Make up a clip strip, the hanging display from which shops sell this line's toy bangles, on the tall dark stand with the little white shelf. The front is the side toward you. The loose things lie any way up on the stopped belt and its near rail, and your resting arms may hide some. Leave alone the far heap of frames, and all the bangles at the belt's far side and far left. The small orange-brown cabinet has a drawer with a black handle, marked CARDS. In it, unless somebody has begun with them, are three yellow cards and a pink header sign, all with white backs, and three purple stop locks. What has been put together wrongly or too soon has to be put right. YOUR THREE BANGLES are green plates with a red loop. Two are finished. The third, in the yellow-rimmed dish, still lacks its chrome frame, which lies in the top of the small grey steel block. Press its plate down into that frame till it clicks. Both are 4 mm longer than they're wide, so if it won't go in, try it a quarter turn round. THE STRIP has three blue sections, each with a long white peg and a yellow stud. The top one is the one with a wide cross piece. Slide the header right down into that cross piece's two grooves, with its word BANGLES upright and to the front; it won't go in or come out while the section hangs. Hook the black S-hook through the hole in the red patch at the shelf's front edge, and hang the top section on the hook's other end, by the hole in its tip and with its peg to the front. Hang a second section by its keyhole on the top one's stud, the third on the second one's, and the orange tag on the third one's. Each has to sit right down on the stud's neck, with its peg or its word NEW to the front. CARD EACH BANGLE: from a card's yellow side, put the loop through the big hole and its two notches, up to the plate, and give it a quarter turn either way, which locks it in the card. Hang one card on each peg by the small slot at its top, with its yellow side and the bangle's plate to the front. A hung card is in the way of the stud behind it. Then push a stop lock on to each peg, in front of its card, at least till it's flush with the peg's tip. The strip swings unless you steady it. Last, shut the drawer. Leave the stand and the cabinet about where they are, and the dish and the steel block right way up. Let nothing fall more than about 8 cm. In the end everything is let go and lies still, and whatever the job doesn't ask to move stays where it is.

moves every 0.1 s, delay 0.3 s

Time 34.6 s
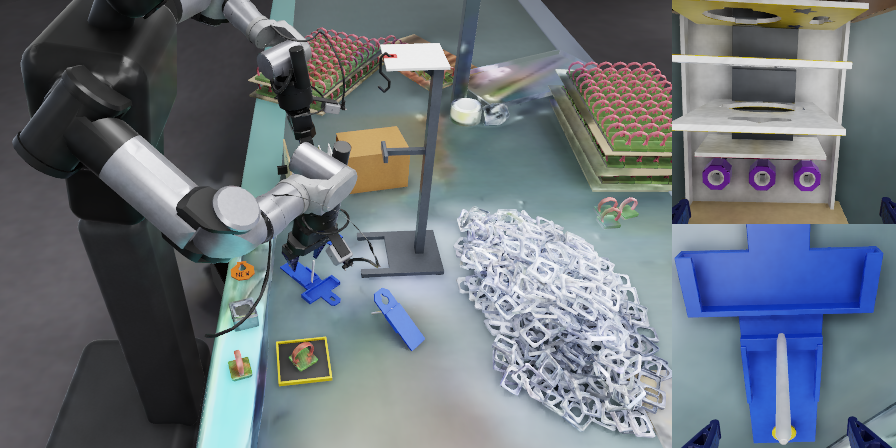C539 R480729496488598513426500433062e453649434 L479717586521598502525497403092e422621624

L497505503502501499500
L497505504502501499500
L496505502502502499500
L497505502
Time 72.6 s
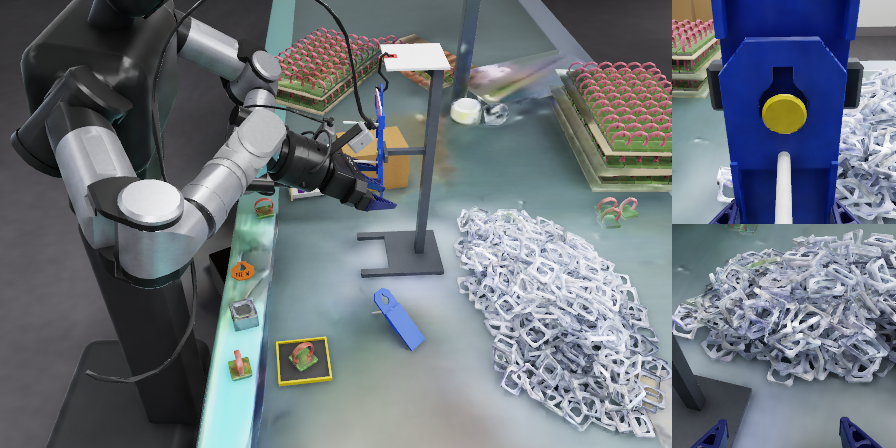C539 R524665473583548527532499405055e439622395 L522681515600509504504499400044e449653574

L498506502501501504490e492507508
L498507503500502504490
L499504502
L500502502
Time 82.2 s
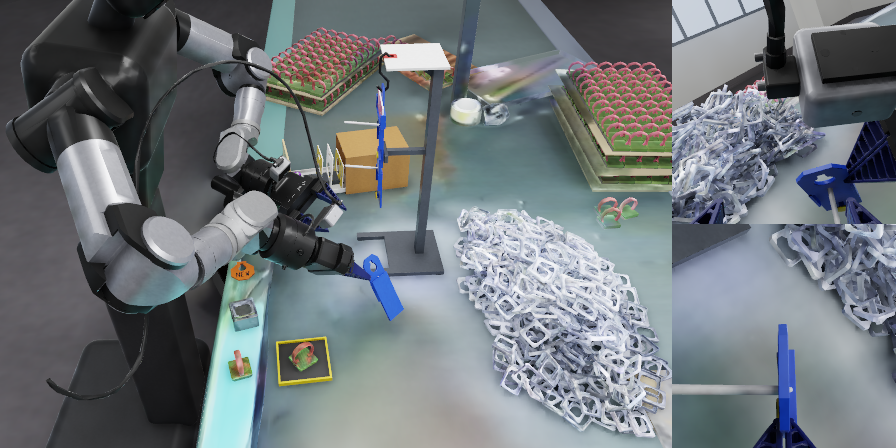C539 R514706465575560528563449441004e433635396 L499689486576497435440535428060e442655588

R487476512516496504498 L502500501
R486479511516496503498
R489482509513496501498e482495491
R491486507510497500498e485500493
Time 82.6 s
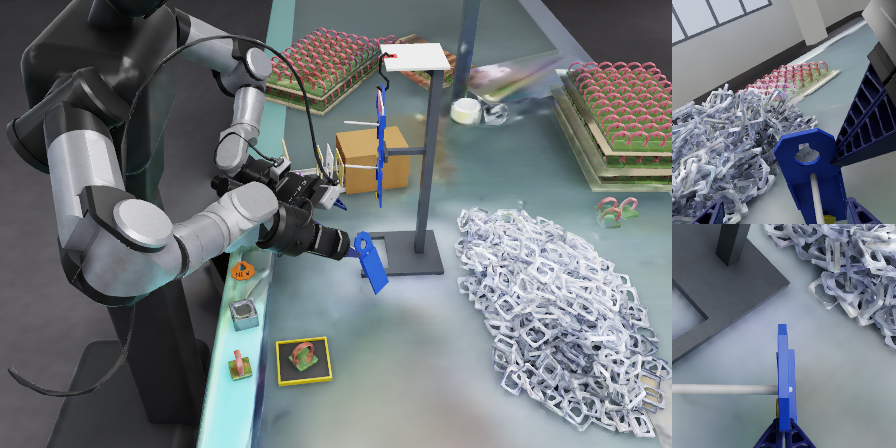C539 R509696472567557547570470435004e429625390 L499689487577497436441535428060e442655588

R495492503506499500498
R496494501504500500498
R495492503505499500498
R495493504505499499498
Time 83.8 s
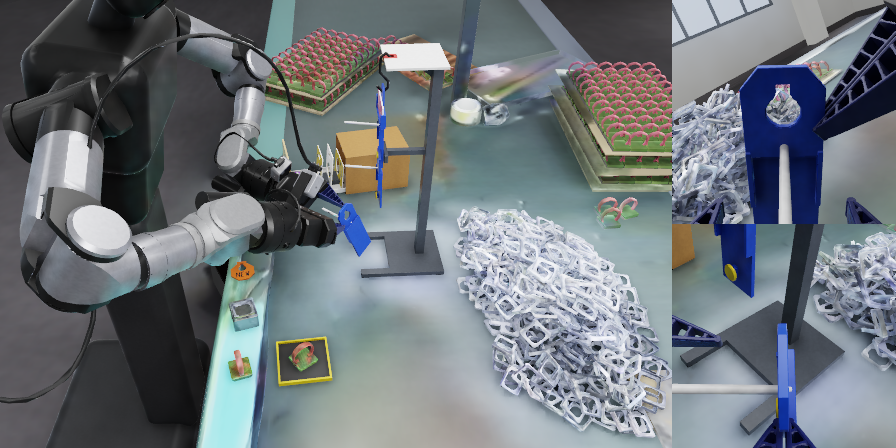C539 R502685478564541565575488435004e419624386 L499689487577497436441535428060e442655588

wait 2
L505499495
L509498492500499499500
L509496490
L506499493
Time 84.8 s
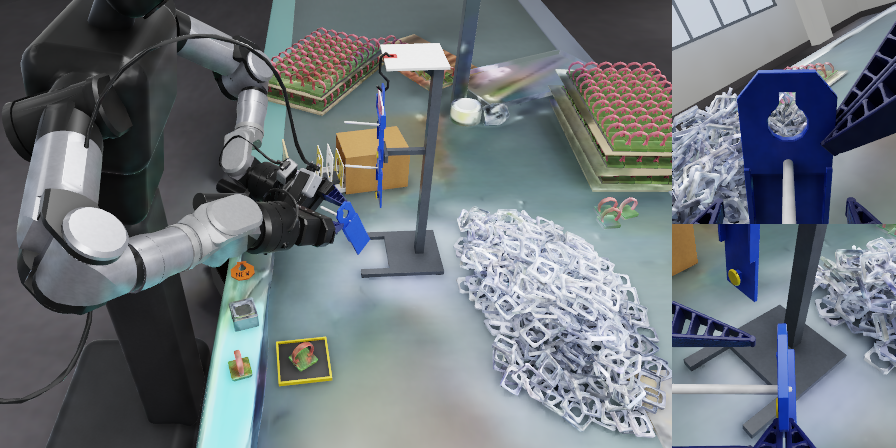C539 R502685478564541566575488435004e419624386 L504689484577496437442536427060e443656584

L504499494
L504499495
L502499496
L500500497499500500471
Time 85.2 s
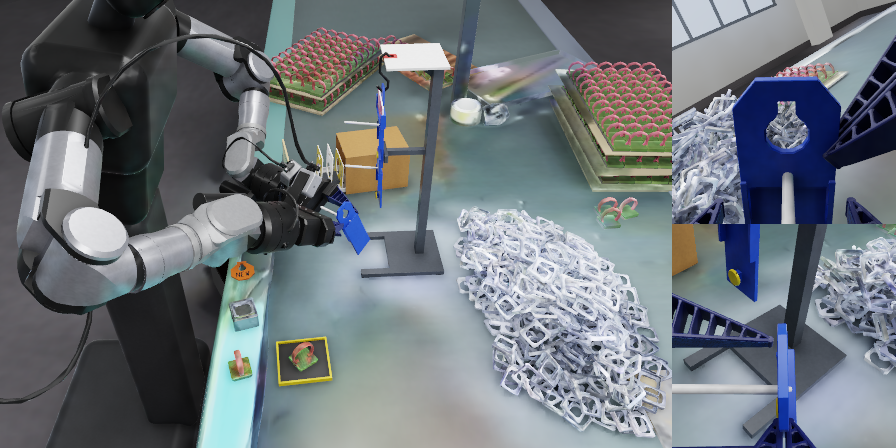C539 R502685478564541566575488435004e419625386 L506688482577496437442536427060e444656583

L499500497499500500471
L499500498500500500483
L500499499500500500488
L500499499499500500488
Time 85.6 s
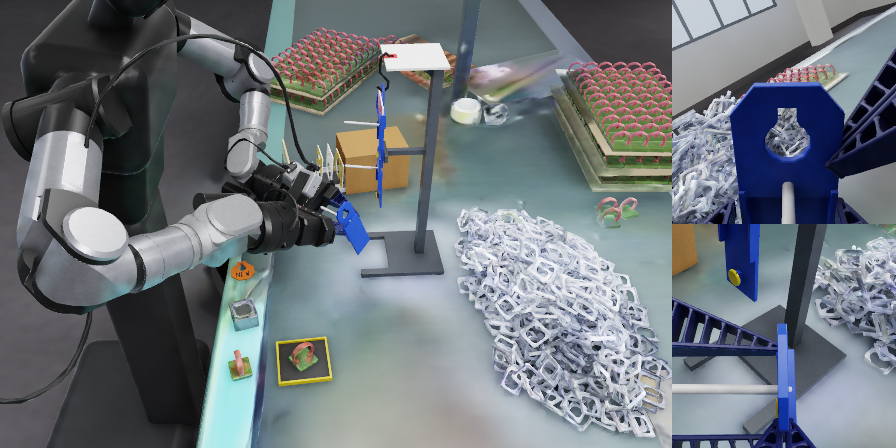C539 R502685478564541566575488435004e419625386 L506688481577496437442536427044e445656582

L500500499499500500488
hold
hold
hold
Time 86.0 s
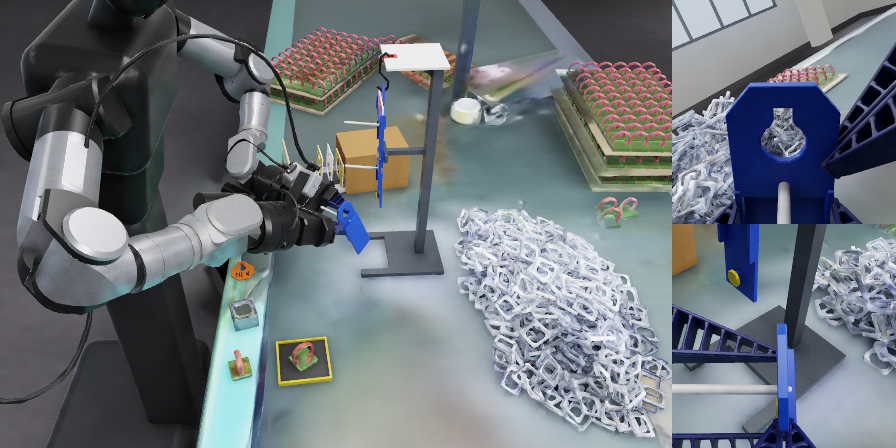C539 R502685478564541565575488435004e419625386 L506688481577496437442536427044e444656582

hold
R500500500501500500514
R500500500501500500506
hold
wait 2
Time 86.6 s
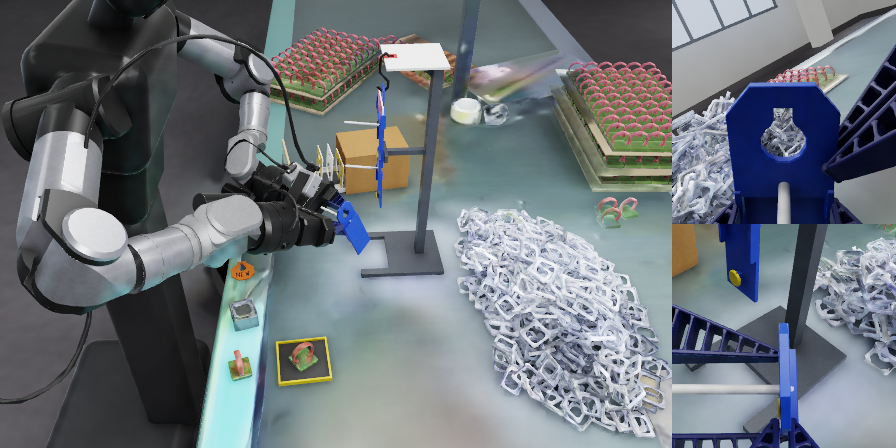C539 R501685478563541566575489435012e418625386 L506688481577495437442535427044e444656581

hold
hold
R500500500500500500506
R500500500500500500506
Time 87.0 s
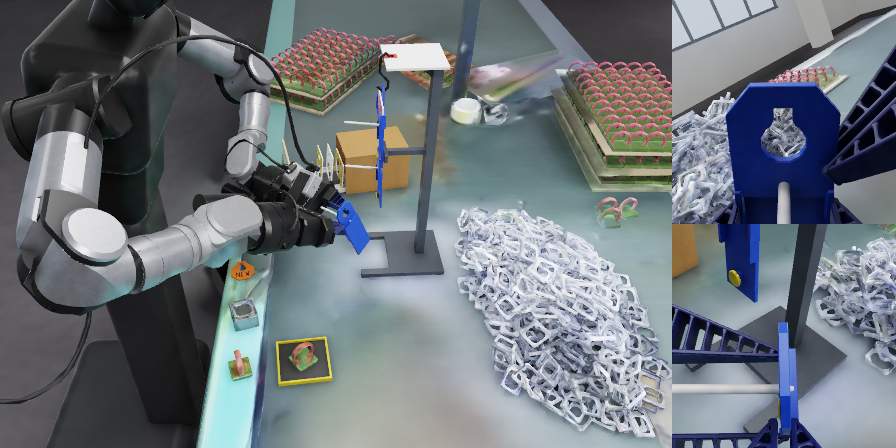C539 R502685478564540566575488435008e418625386 L506688481577495437442535427044e444656581

hold
hold
hold
hold
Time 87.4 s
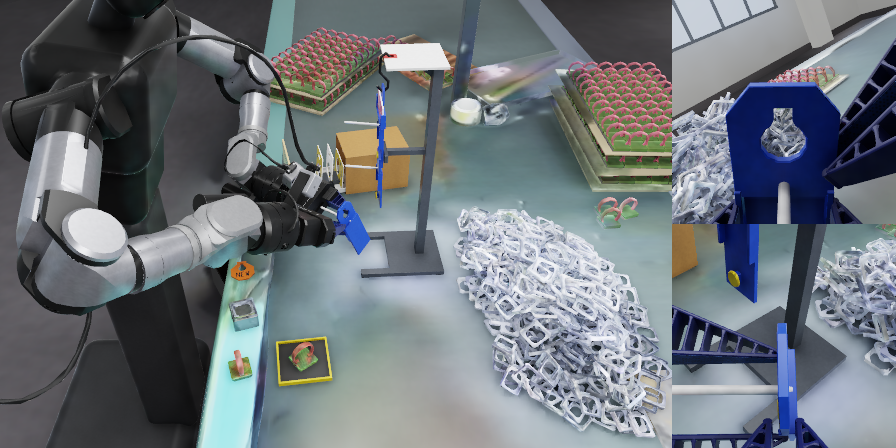C539 R502685478564540566575488435013e417624385 L506688481577495437442535427044e444656581

R492495493
R485491486
R482490482
R482489482
R490494490 L502503515499496501490
R497499497 L505506530497492503490
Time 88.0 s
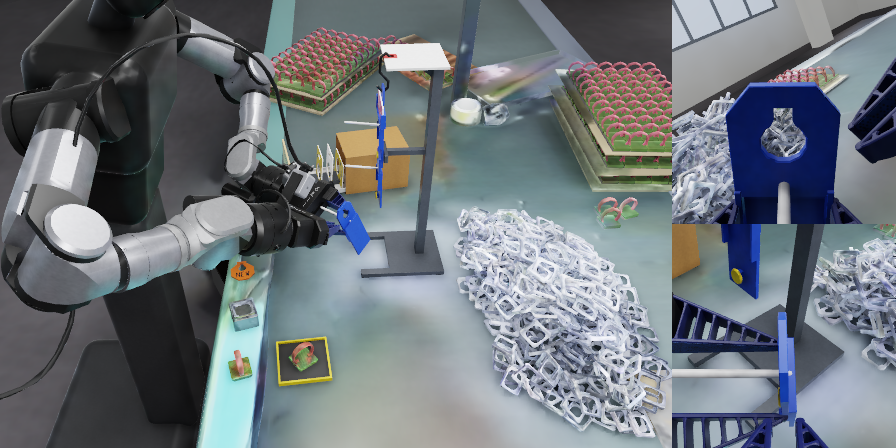C539 R497682473564540566575489435014e413621384 L506688481577495437442535427044e444656582

L507508537495489504490
L504504521497493502490
L504505521497493502490
L507507530495488504490
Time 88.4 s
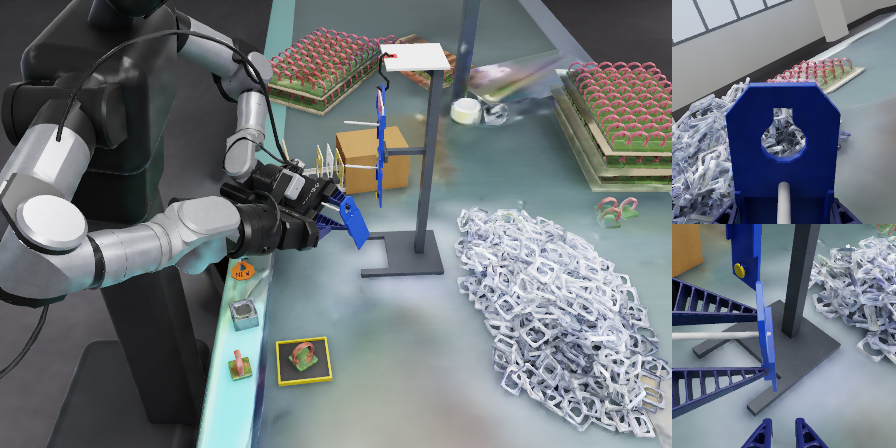C539 R495680470564540566575489434014e409617382 L508690491583496445448530420044e442657584

L506509527496489504490
L507509524495489504490
L509510528494486505490
L505507518496490503490
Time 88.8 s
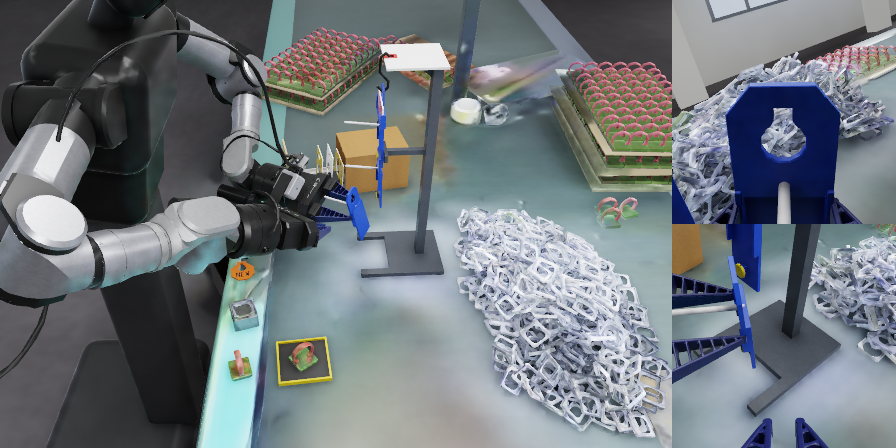C539 R495680471564540566575489435014e409617382 L510693500590497456458524412044e438660586

L505507514496490503490e489511494
L507509517494488504490
L506508515496490503490
L506507511496490503490
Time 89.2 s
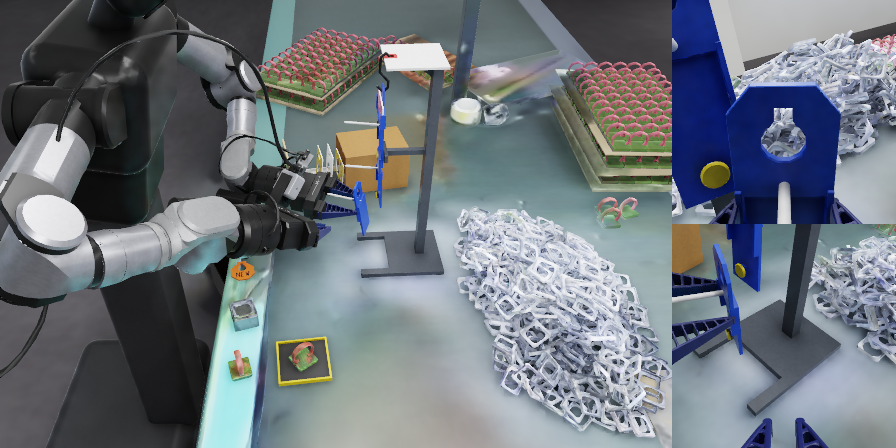C539 R495680471564540566575489435014e409617382 L513696508596499471472515405044e434663585

L506508509496490504490
L506507507496491503490
L504504506497493502490
L503504503498494502490
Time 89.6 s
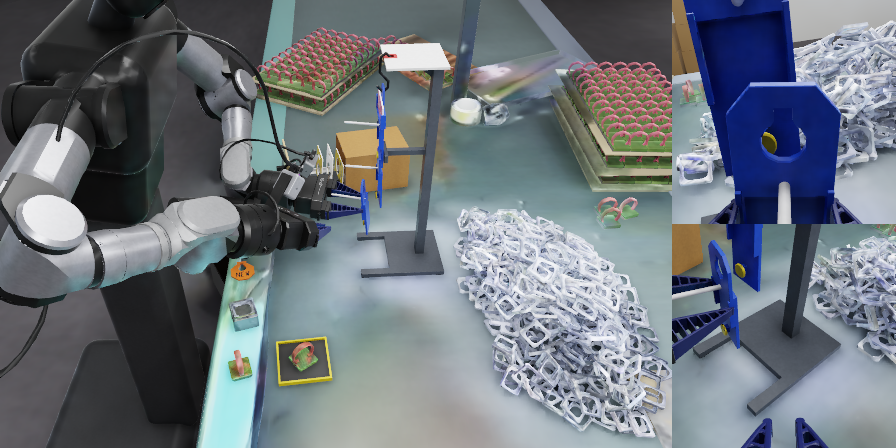C539 R495680471564540566575489435014e409617382 L515699513599502486486507401044e431667580

L504505501498494502490
L504505499497494502490
L504505500497493502490
L503505501498493502490
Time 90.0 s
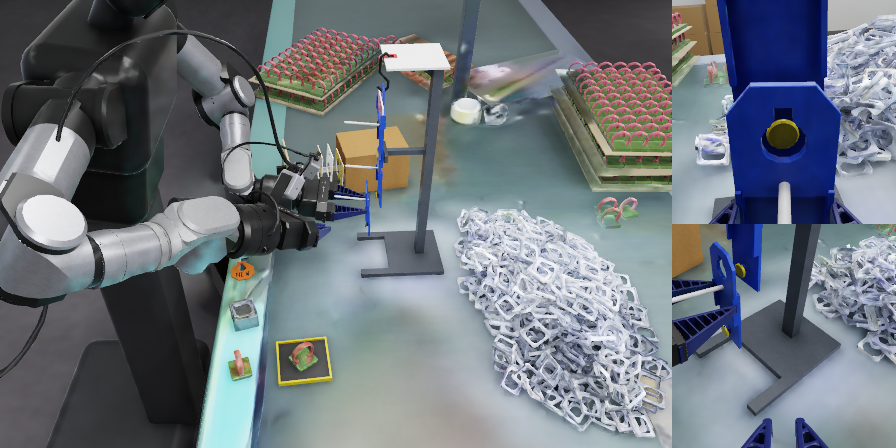C539 R495680471564540566575489435014e409617382 L517701514600505495495503400044e431669575

L503504501498495502490
L501503501
hold
hold
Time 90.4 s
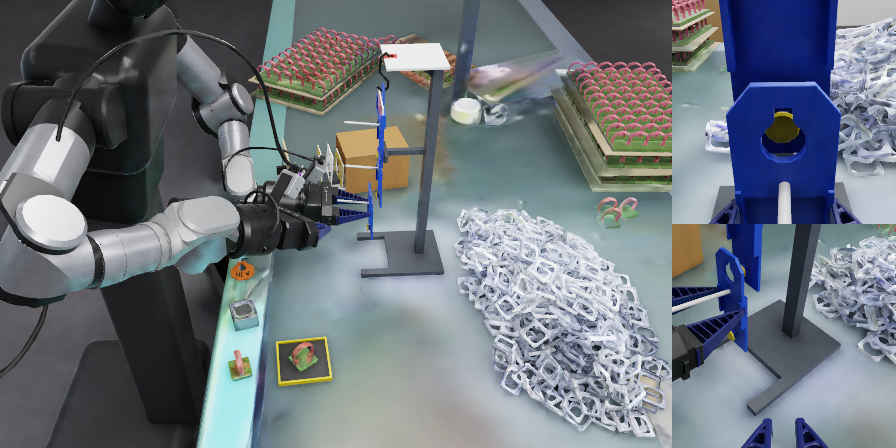C539 R495680471564540566575489435014e409617382 L518703514600507503503500400044e430670570

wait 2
L504500500500501500490
L507500500
L507499501
L506500501
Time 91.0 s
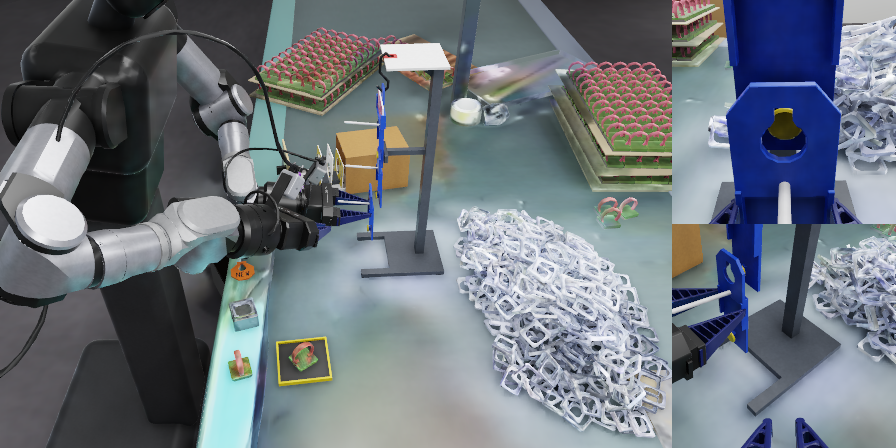C539 R495680471564540566575489435014e409617382 L518703514600508503503499400044e430670569

L506500501500501499490
L504499500
L505499501
L506499500
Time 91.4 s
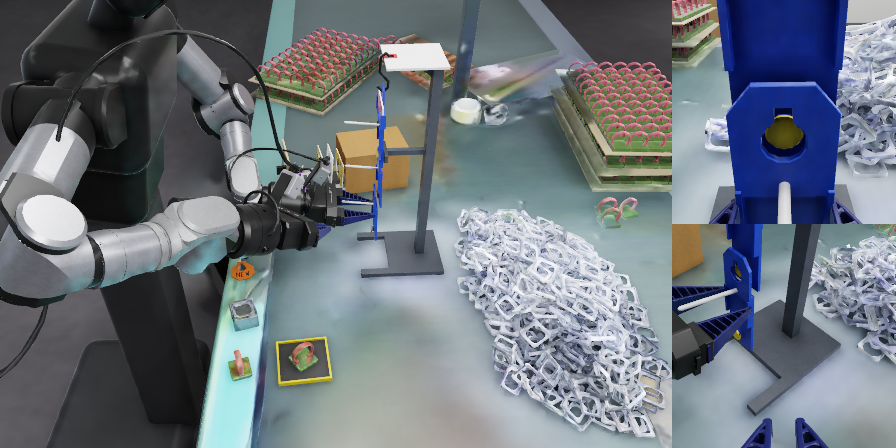C539 R495680471564540566575489435014e409617382 L521704514600507503503499400044e431670569

L504499501
hold
hold
hold
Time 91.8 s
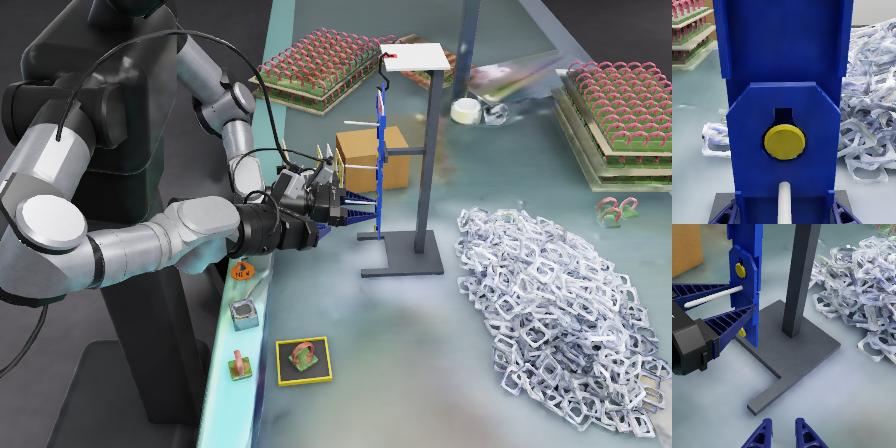C539 R495680471564540566575489435014e409617382 L522703515600507502503499400044e432670569

L501502499
L501505499
L500504499
L500504499
L500506499
L499505499
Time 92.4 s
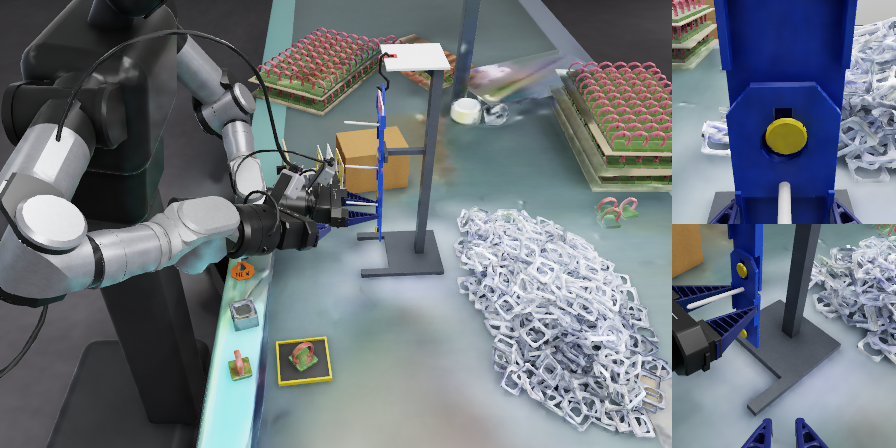C539 R495680471564540566575489435014e409617382 L523705515600507503503499400044e432670568

L499502499
hold
hold
hold
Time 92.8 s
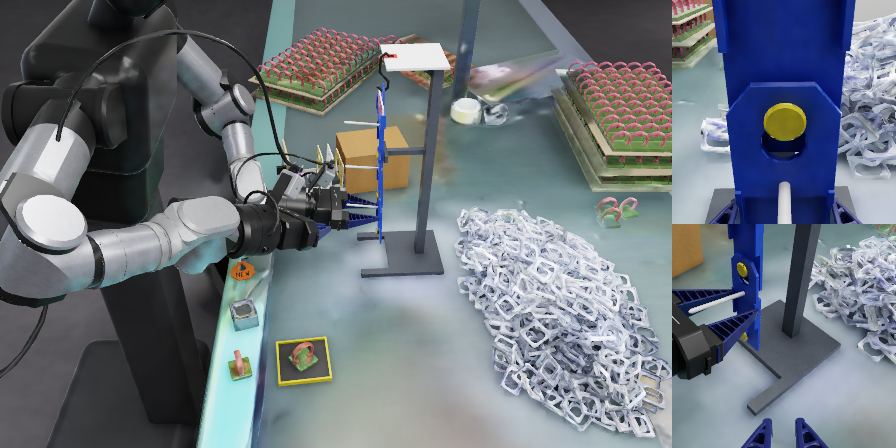C539 R495680471564540566575489435014e409617382 L523706514600507503503499400044e432670567

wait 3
L500501500500501501514
L500501500500501501512
L500500502500500500508
hold
hold
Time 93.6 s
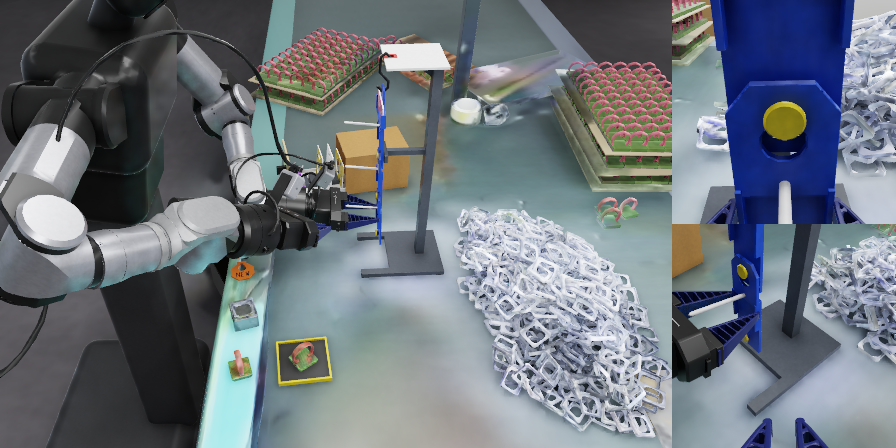C539 R495680471564540566575489435014e409617382 L523706514600507502502499400054e432670568

hold
hold
hold
hold
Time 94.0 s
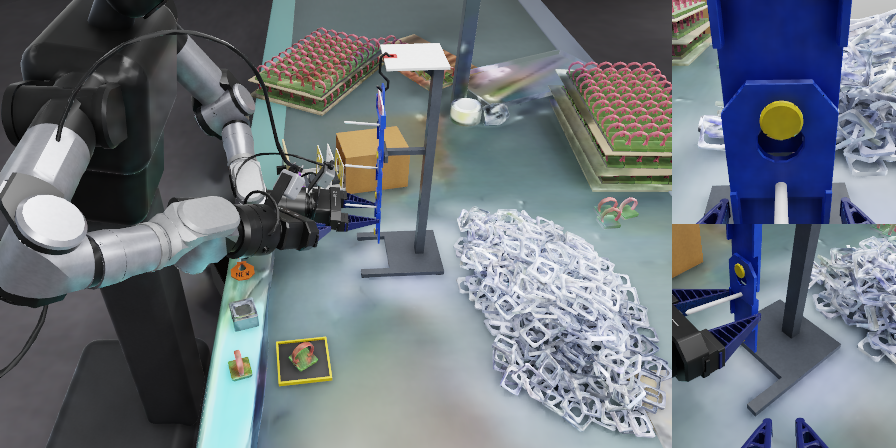C539 R495680471564540566575489435014e409617382 L523706514600507502502499400054e432670568

hold
hold
hold
hold
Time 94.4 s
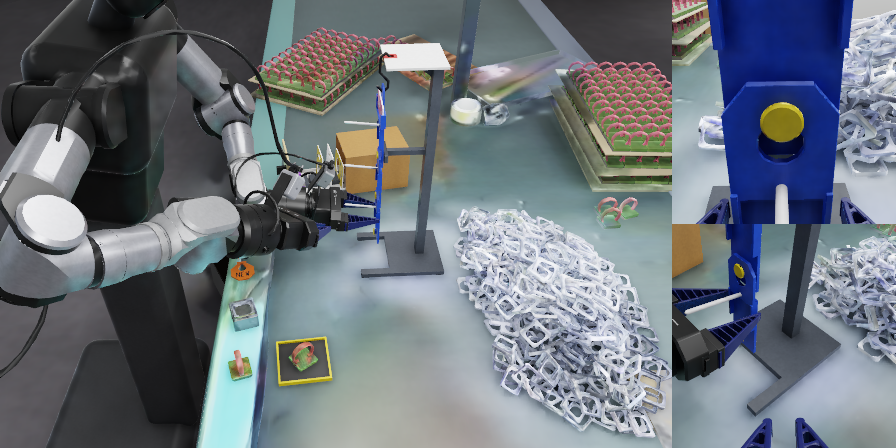C539 R495680471564540566575489435014e409617382 L523706514600507502502499400054e432670568

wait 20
R497510493495502506500 L485499499
R495520485491503512500 L471498499
R494522483490503513500 L464499499
R494522482489503513500 L465498500
R494522482489503513514 L465500499498500502500
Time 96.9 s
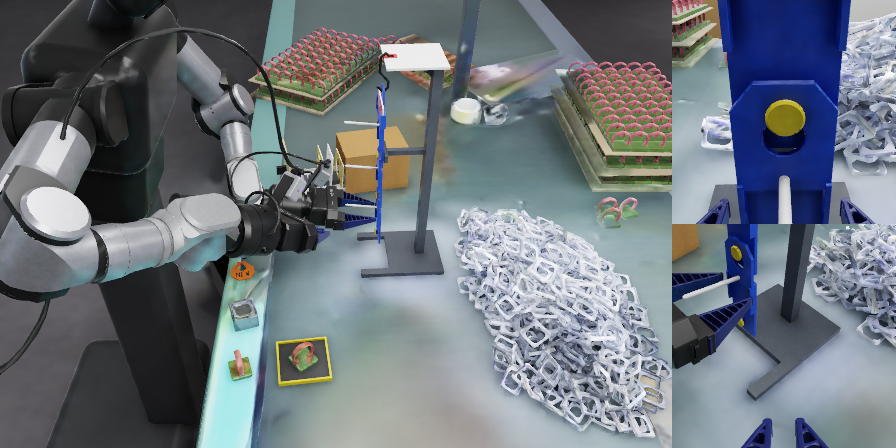C539 R493684468561550561574491433014e413612383 L517705514600507502502499400054e429671569

R495521482490504513514 L464502498495500503500
R495522482490504513507 L471504498490500507500
R495522483490503513500 L477507498485500510500
R495522483490504513500 L487507498483499510500
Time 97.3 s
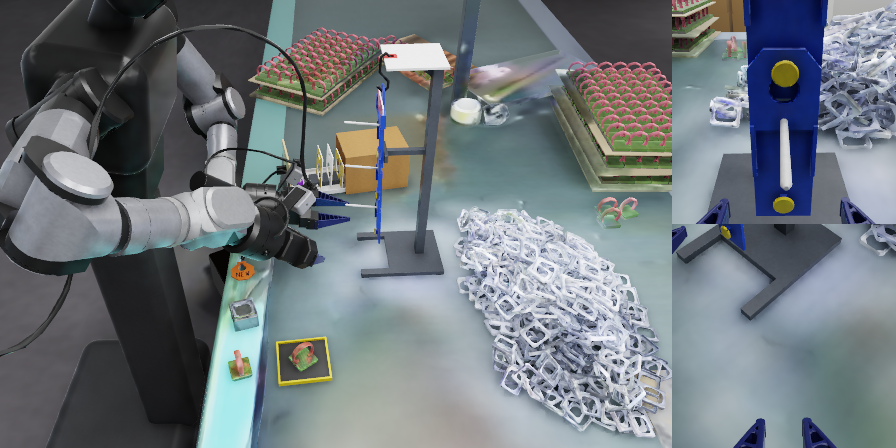C539 R490694459552570548572495430026e420605385 L502705514600509502502496400054e423673573

R496522483489504513500 L492509498484499510500
R495523484489503513500 L495508498485499510500
R495522483490503513500 L494508498485498511500
R495523482490504514500 L493507498485498511512
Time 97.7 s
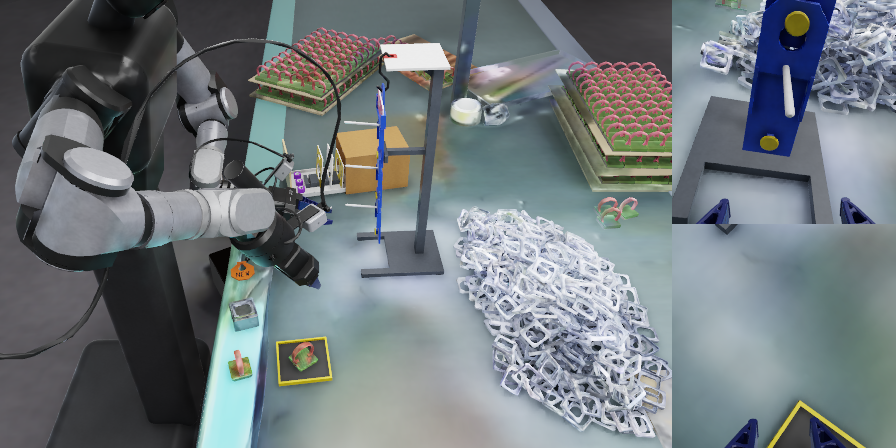C539 R488704452538586533568498427027e427606387 L496708513597523498505473404054e419674577

R495523482490504513500 L492507498485498512512
R495522483490504513500 L491508499485497512511
R494523482489504514500 L490506498485496512505
R495522482489504513500e520522517 L488507498487496513500
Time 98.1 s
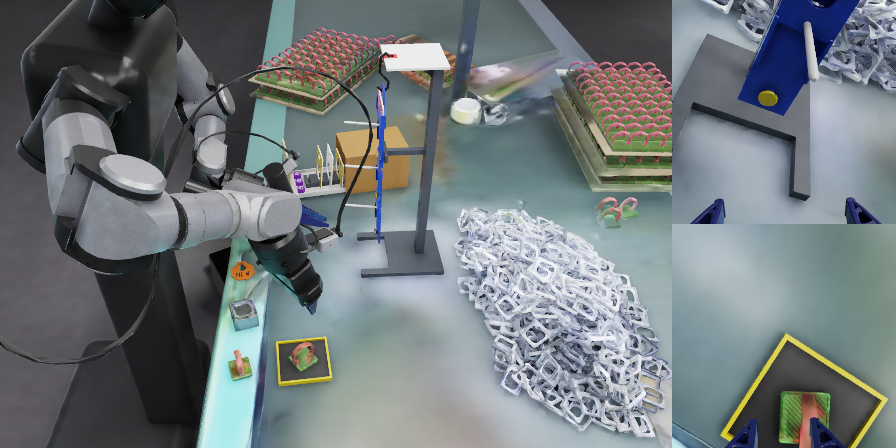C539 R485714444522596518565500424027e435611392 L493712512592539494513454412065e417674580

R494522482490504513500e518523518 L488506498487496512500
R497513491495503508500 L486506498487496513500
R501504498 L485506498487495513500
L484504498488494513500e485503501
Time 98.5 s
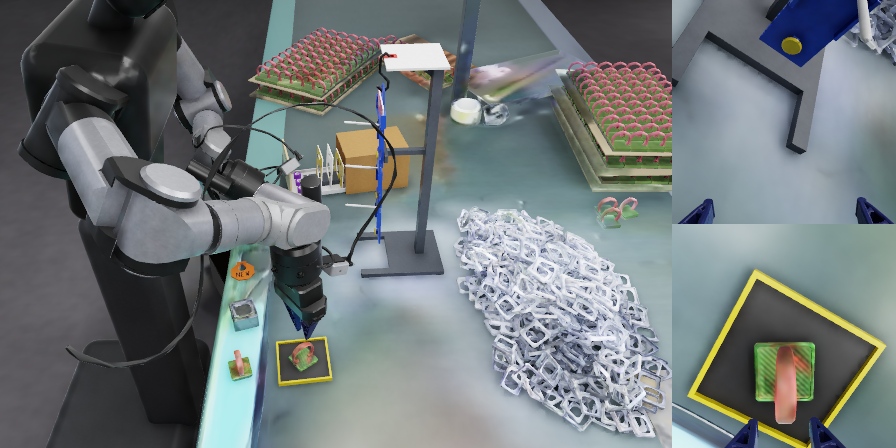C539 R482723436502600501561500421027e442618397 L488715510584553489528440425069e414674583

L482506499489495514500e484503501
L481505498488494514500
L481504499489493514500
L479505499490492514500
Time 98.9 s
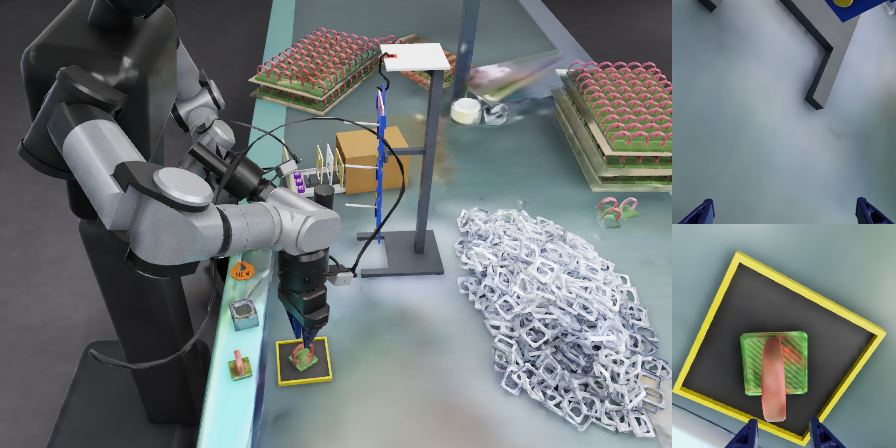C539 R482724435501600500560500420027e444620399 L480719509573567484546436439069e409675584

L479504498490492514500
L477505497490492515500
L478504497491492514500
L477504496491491514500
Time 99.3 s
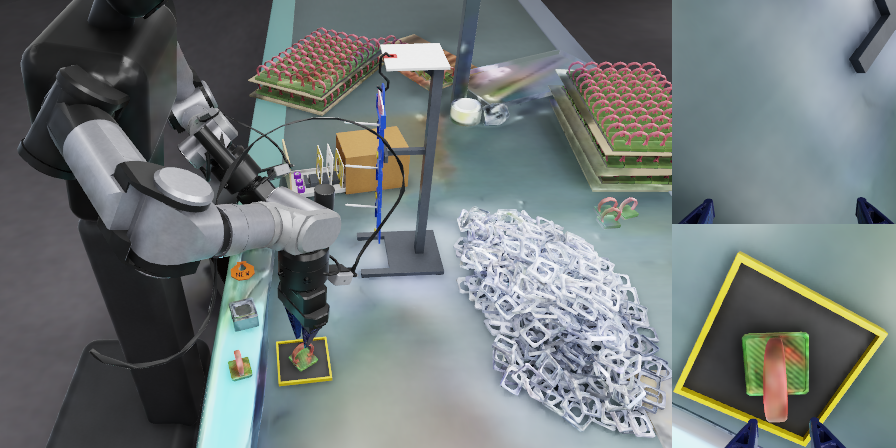C539 R482724436500600500560500420027e444620399 L471721509559578479565439455069e404675584

L476504496492491515500
L477505496492491515500
L480504497493490514500e484504489
L482505498494489514500e487504488
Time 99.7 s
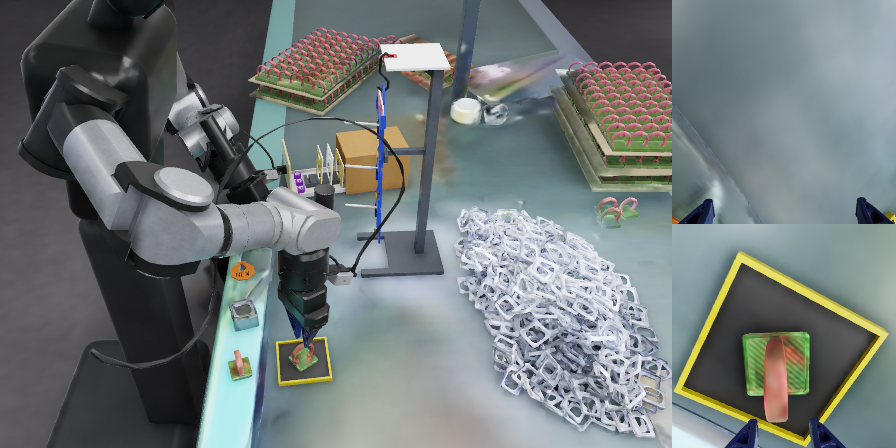C539 R482724436500600500560500420027e445620400 L461723507544586475582450471069e399676582

L484506497493489515500
L485507498494489515500
L485507498495488514500
L485506497495489513500
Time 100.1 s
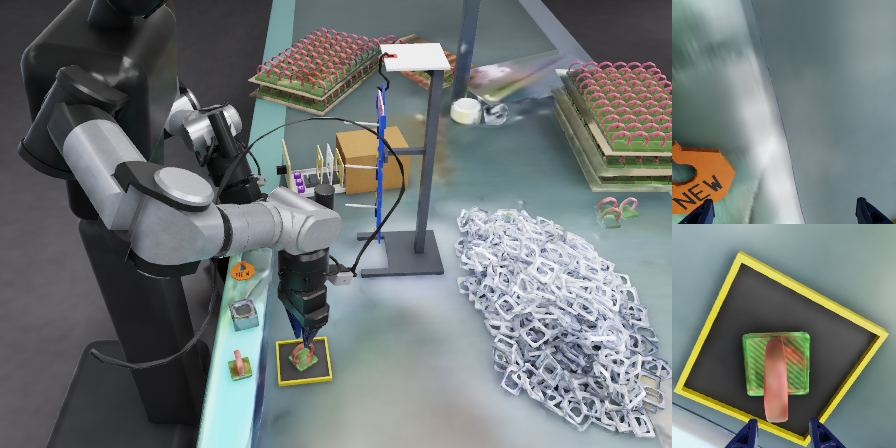C539 R482724436500600500560500420027e445620400 L453725506529591471594467489069e395678578

L487505498496491511500e502500501
L491504499498493509500e507499505
L496503500500497504500
L496502499499497504500
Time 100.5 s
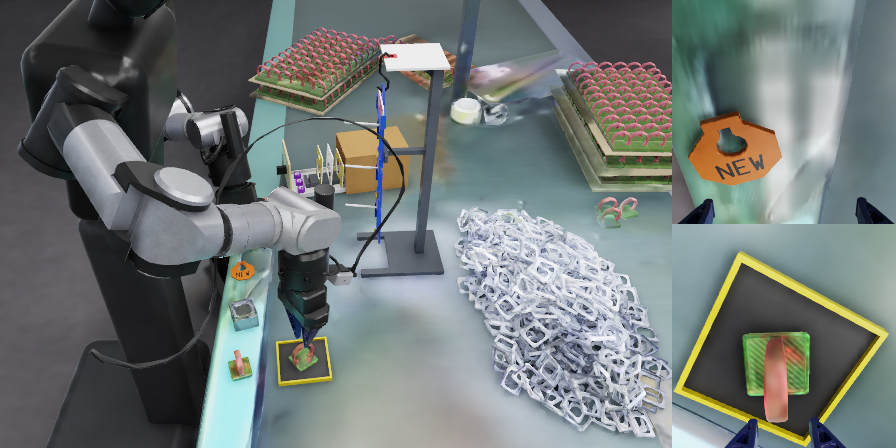C539 R482724436500600500560500420027e445620400 L447727505516593468599485507069e392678576

L494502498498496505500
L494503499498495505500e506498507
L493503499498495505500e508498509
L494503500499497505500
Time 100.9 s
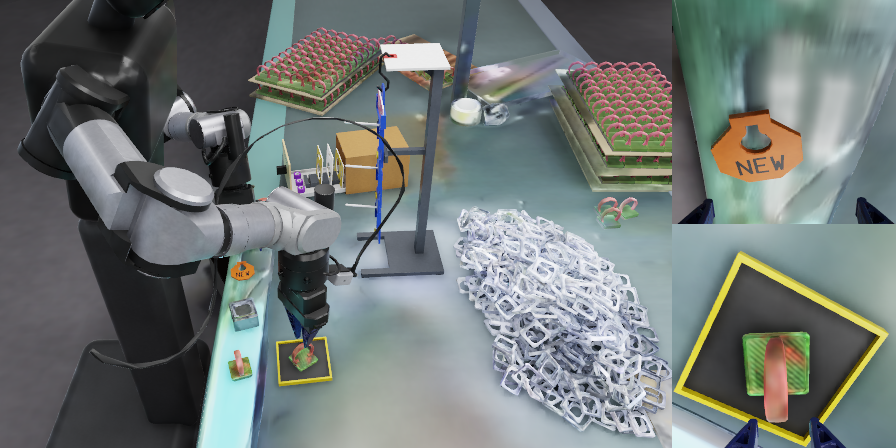C539 R482724436500600500560500420027e445620400 L445728505512594467599492513069e394678577

L495502499499498505500
hold
hold
hold
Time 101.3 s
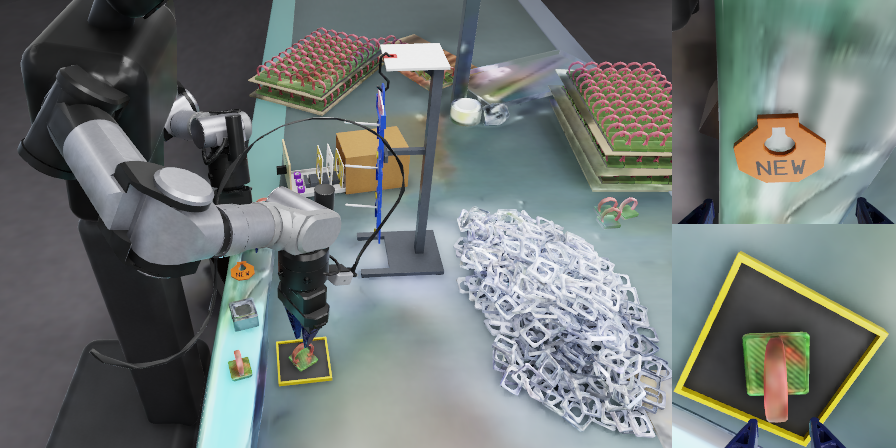C539 R482724436500600500560500420027e445620400 L443730504507594466598500519069e395678579

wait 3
L500508496
L500514494
L499514494501500500500
L499511495
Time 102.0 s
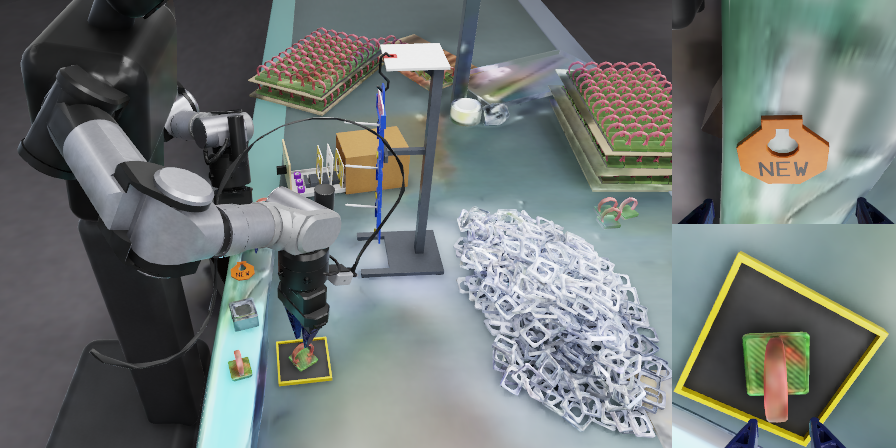C539 R482724436500600500560500420027e445620400 L443731504507594465598500519069e395678578

L499509495e507499504
L500507497e509498507
L500506499
L500505498
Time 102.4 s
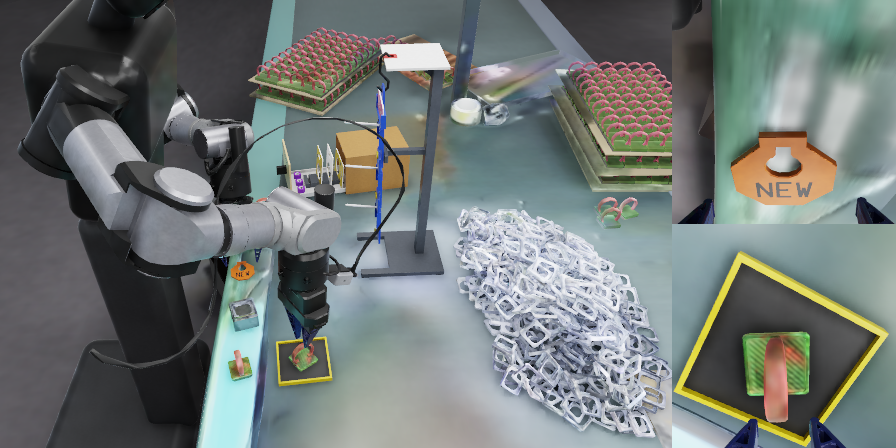C539 R482724436500600500560500420027e445620400 L443735501507594466598500520069e395678577

L500506498
L500504498
L499503499
L500502499e506498506
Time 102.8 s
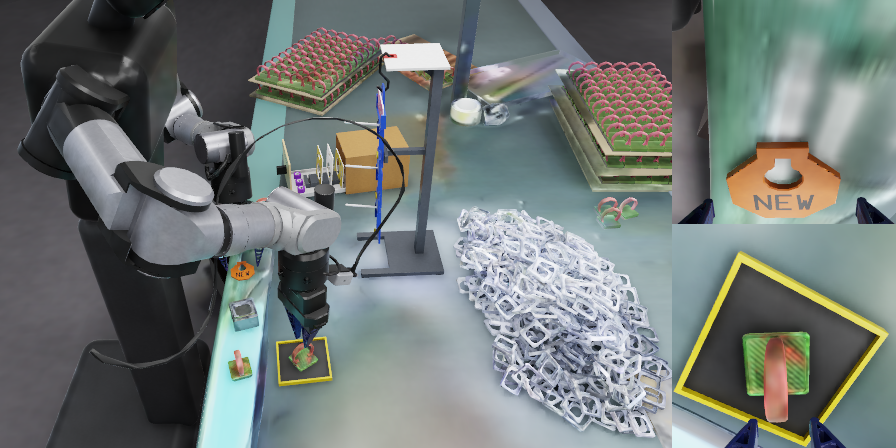C539 R482724436500600500560500420027e445620400 L443738501507594466598500520069e397678578

L499503499e507498507
L500504501
L499502501500500500471
L499501501500500500471
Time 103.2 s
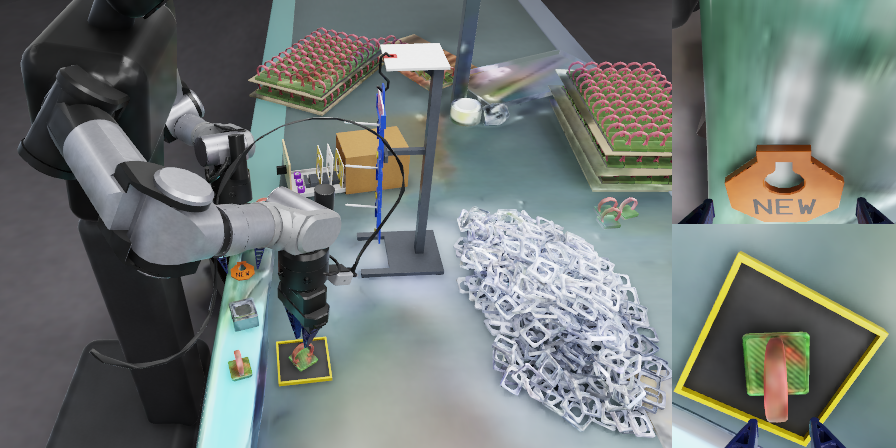C539 R482724436500600500560500420027e445620400 L443739500507594466598500520069e398678578

L499501501500500500482
L499501501500500500488
L499501501500500500488
L499501501501500500488
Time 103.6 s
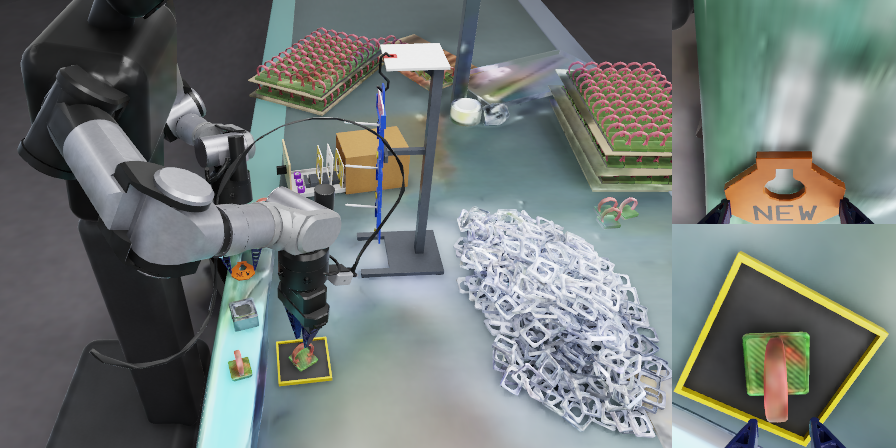C539 R482724436500600500560500420027e445620400 L443739500507594466598500520053e399678579

hold
hold
hold
hold
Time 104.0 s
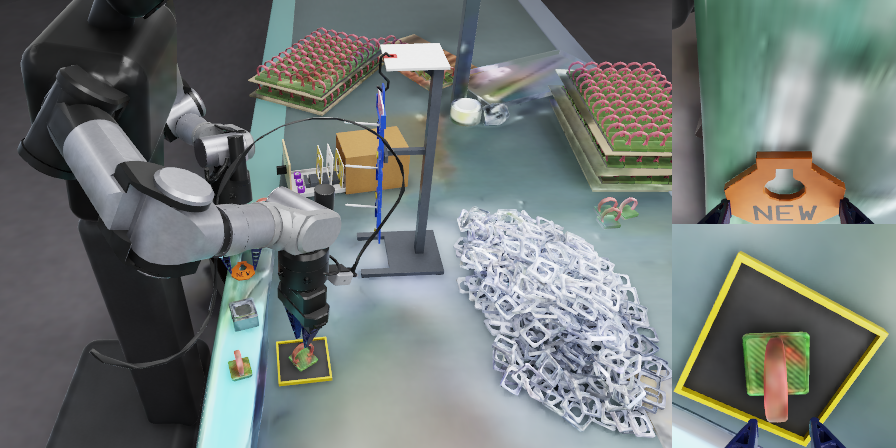C539 R482724436500600500560500420027e445620400 L443739500507594466598500520053e399678579

L500485501
L500471501500501500490
L514472499504506494490
L523483502509510490490
L525490499510512489490
L525495500511511490490
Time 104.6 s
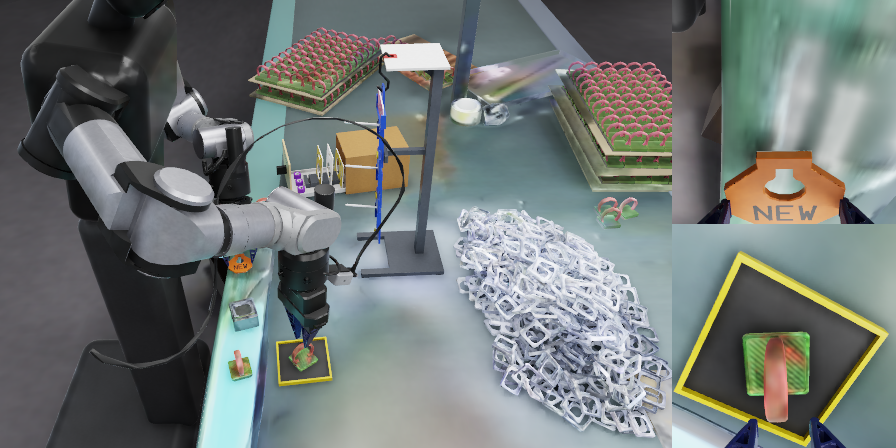C539 R482724436500600500560500420027e445620400 L444732502507595471599497516053e403677578

L524496501511511490490e538491494
L524496501511512490490e539488496
L525497504512513489490
L526497503512512489490
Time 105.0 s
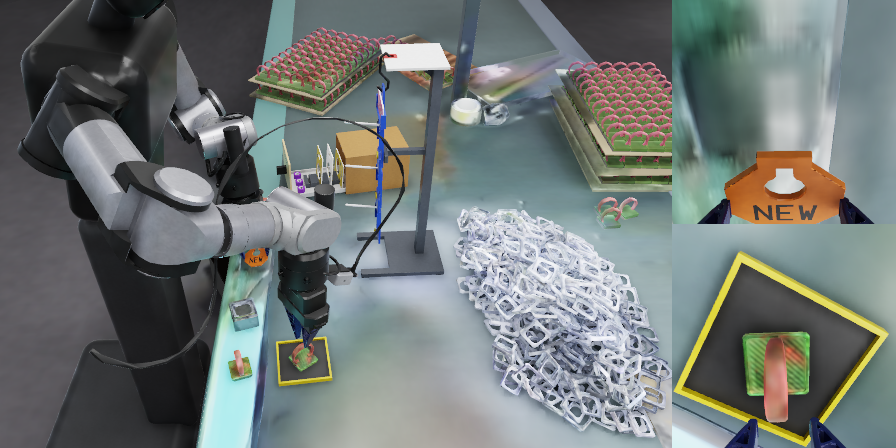C539 R482724436500600500560500420027e445620400 L454730503518597484598482498053e415676574

L524497501512512490490
L524496501511512490490e528486491
L524496501511512490490e528485492
L525497503512512490490
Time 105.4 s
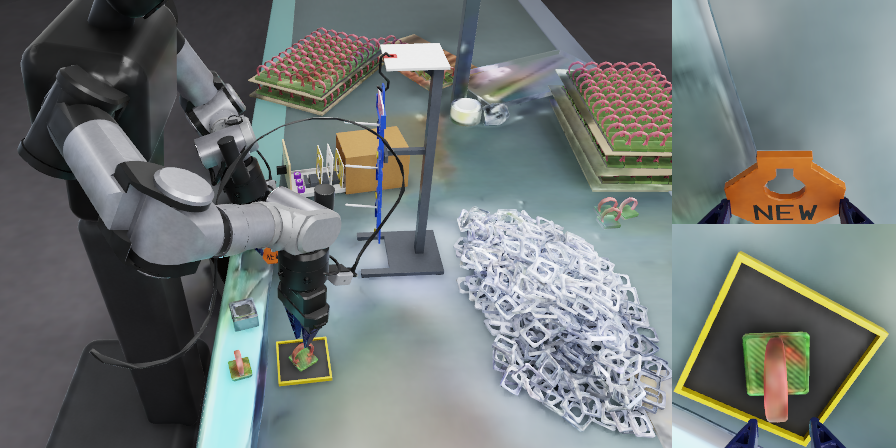C539 R482724436500600500560500420027e445620400 L464729506530595498592470476053e428671572

L524497502512512490490
L524496501512512490490
L524496501512512490490
L524497501511512490490
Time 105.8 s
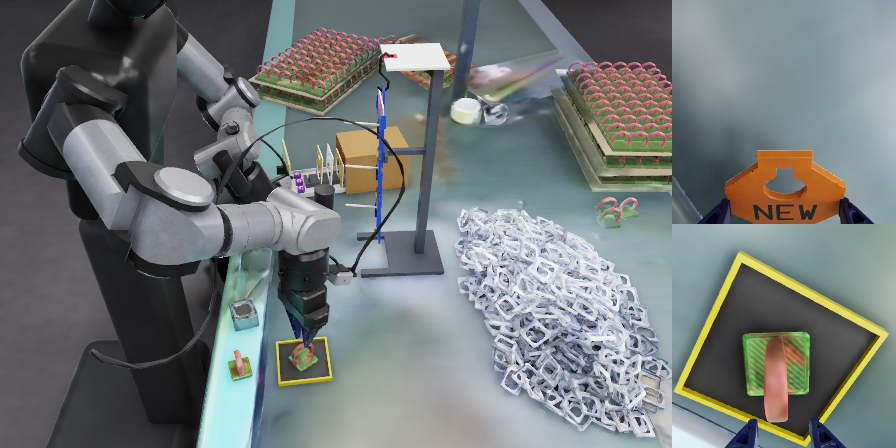C539 R482724436500600500560500420027e445620400 L474728508544589509581464455053e436667568

L523497501511512490490e516487493
L523497501512512490490e515487492
L525497501512512489490
L524497500511512490490
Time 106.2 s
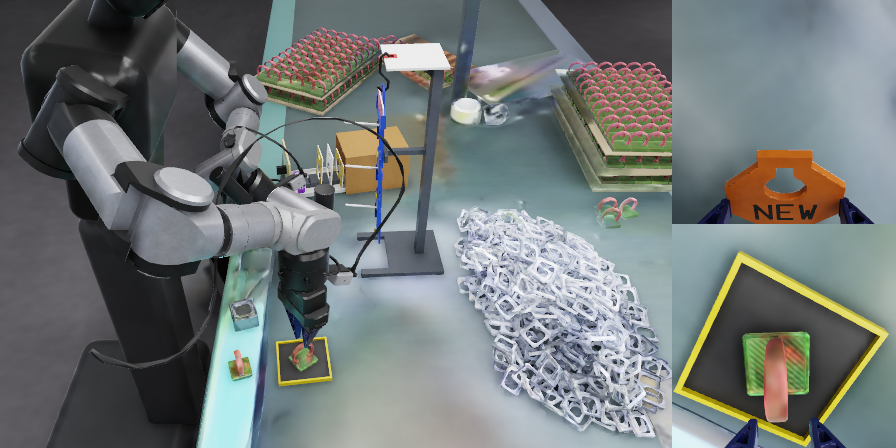C539 R482724436500600500560500420027e445620400 L484727509558580515567464435053e442663565

L523497501511512491490
L523497501512512490490
L523497501512513490490
L522497500512513490490
